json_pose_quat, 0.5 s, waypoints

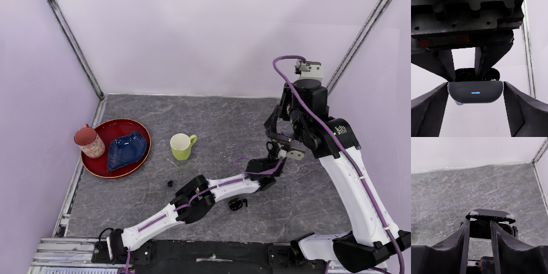R 374 -220 396, 91 -10 -40, -11 -99 0, 25. L 361 -230 371, 61 -21 76, -19 -98 -11, 68. Camera -101 24 939, 54 0 -84, 2 -100 1
{"right": {"position": [0.374, -0.220, 0.396], "rotation": [0.031, 0.834, -0.046, 0.549], "gripper": 0.025}, "left": {"position": [0.361, -0.230, 0.371], "rotation": [0.073, 0.333, -0.084, 0.936], "gripper": 0.068}}

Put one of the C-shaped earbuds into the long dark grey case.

{"right": {"position": [0.372, -0.218, 0.398], "rotation": [0.021, 0.832, -0.041, 0.553], "gripper": 0.040}, "left": {"position": [0.359, -0.231, 0.372], "rotation": [0.076, 0.330, -0.087, 0.937], "gripper": 0.045}}
